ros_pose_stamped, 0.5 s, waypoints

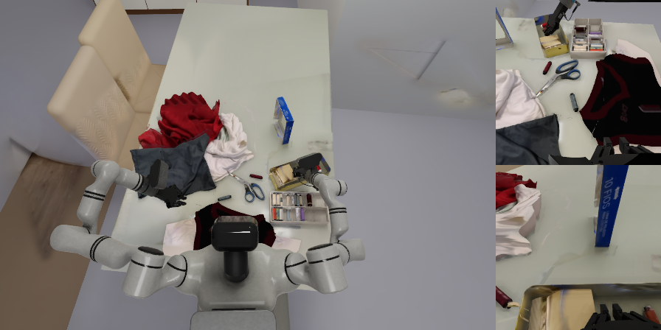R 487 -263 32, 63 23 -74, 35 -94 0, 11. L 291 214 162, 0 -57 -82, -100 0 0, 16. Camera -130 -32 1221, 47 -1 -88, -2 -100 0
right_pose: {position: {x: 0.4869, y: -0.2628, z: 0.0322}, orientation: {x: -0.919, y: -0.165, z: -0.353, w: 0.064}}
right_gripper: {position: 0.0108}
left_pose: {position: {x: 0.2905, y: 0.2138, z: 0.1623}, orientation: {x: 0.673, y: -0.675, z: 0.213, w: 0.213}}
left_gripper: {position: 0.0157}

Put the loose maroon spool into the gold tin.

right_pose: {position: {x: 0.4872, y: -0.2428, z: 0.0922}, orientation: {x: -0.918, y: -0.210, z: -0.333, w: 0.054}}
right_gripper: {position: 0.0396}
left_pose: {position: {x: 0.2903, y: 0.2144, z: 0.1626}, orientation: {x: 0.673, y: -0.676, z: 0.211, w: 0.212}}
left_gripper: {position: 0.0160}
